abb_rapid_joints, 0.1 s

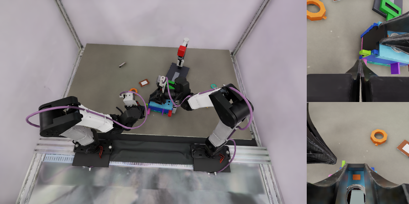R joints 35 97 36 41 -44 -13, 268 17 99, 16 96 -25, 98 -18 -5, 27. L joints -66 81 16 34 -45 -51, 219 62 66, 89 -28 -36, -9 -89 45, 0. Camera -192 -1 869, 49 1 -87, 4 -100 2
T_ROB_R: MoveAbsJ [34.7,97.2,36.3,40.7,-43.6,-12.7], vmax, fine, tool0;
T_ROB_R: g_MoveTo 26.5;
T_ROB_L: MoveAbsJ [-65.8,80.6,16.3,34.3,-44.8,-50.8], vmax, fine, tool0;
T_ROB_L: g_MoveTo 0.0;

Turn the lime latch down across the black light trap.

T_ROB_R: MoveAbsJ [34.4,96.9,35.8,40.7,-43.3,-12.7], vmax, fine, tool0;
T_ROB_R: g_MoveTo 23.4;
T_ROB_L: MoveAbsJ [-64.2,83.2,18.3,35.7,-43.2,-49.8], vmax, fine, tool0;
